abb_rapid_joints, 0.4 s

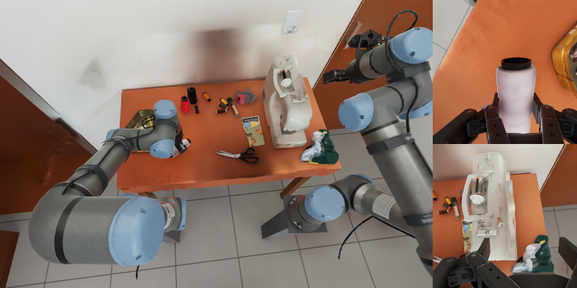R joints -71 -54 -113 -76 82 16, 377 -403 428, 48 1 -88, 1 -100 -1, 88. L joints -93 -76 -141 -53 90 -132, 302 200 90, 0 0 -100, 78 62 0, 42. Camera -166 40 1037, 45 -2 -89, -4 -100 0
T_ROB_R: MoveAbsJ [-71.3,-54.1,-112.8,-75.7,81.8,15.5], vmax, fine, tool0;
T_ROB_R: g_MoveTo 87.6;
T_ROB_L: MoveAbsJ [-93.0,-75.9,-141.3,-53.2,89.8,-132.2], vmax, fine, tool0;
T_ROB_L: g_MoveTo 42.4;

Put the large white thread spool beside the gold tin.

T_ROB_L: MoveAbsJ [-67.7,-59.3,-149.7,-61.4,90.0,-106.8], vmax, fine, tool0;
T_ROB_L: g_MoveTo 2.1;
